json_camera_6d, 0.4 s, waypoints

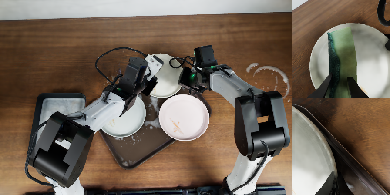R 144 -59 955, -33 4 94, 88 37 29, 4. L 14 -87 890, 38 -38 84, 80 60 -9, 17. Camera 894, 0 -35 -93
{"right": {"position": [0.144, -0.059, 0.955], "rotation": [0.338, -0.927, 0.164, 0.880, 0.373, 0.294], "gripper": 0.004}, "left": {"position": [0.014, -0.087, 0.890], "rotation": [0.471, -0.707, -0.527, 0.795, 0.599, -0.094], "gripper": 0.017}}

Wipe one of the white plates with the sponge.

{"right": {"position": [0.144, -0.059, 0.955], "rotation": [0.329, -0.931, 0.157, 0.883, 0.362, 0.297], "gripper": 0.000}, "left": {"position": [0.019, -0.085, 0.910], "rotation": [0.472, -0.707, -0.526, 0.796, 0.599, -0.090], "gripper": 0.000}}
